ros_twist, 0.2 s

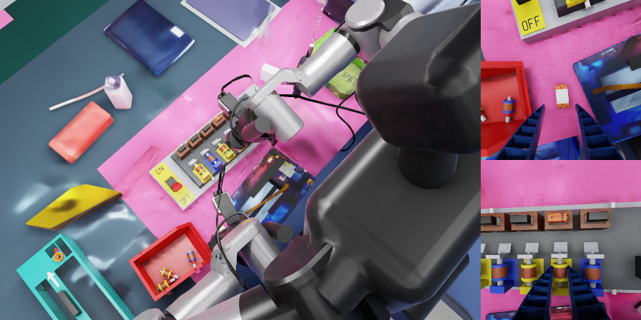R 373 -14 68, 36 7 -93, -6 -99 -9, 18. L 213 192 64, 38 -2 -92, -30 -95 -10, 42. Camera 62 298 1150, 23 -24 -94, -73 -69 0

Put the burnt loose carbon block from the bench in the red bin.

right_twist: {linear: {x: 0.000, y: 0.000, z: 0.000}, angular: {x: 0.00, y: 0.00, z: 0.00}}
right_gripper: {position: 0.000}
left_twist: {linear: {x: 0.016, y: -0.002, z: -0.083}, angular: {x: 0.01, y: 0.00, z: 0.29}}
left_gripper: {position: 0.042}
